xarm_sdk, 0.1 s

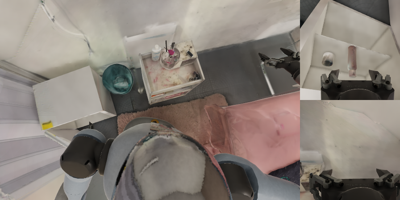R 540 -450 1028, 76 32 -57, 39 -92 1, 103. L 16 538 455, 46 53 -71, -78 63 -4, 74. Camera 113 36 1684, 16 3 -99, 17 -98 0
right.set_servo_cartesian([539.9, -449.8, 1027.8, 179.2, -55.4, 23.8])
right.set_gripper_position(850)
left.set_servo_cartesian([15.7, 537.7, 455.1, -176.9, 44.4, -126.7])
left.set_gripper_position(609)

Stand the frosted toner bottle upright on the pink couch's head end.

left.set_servo_cartesian([31.5, 565.4, 412.0, -177.7, 44.7, -125.7])
left.set_gripper_position(615)
